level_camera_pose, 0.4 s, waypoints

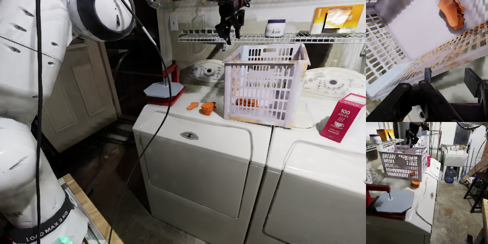R 215 109 849, 32 91 25, -80 40 -45, 50. Camera 449, -2 52 85, 100 4 0
R554527462532591525420540455050

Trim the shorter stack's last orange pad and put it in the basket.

R530545466522593529403523501050
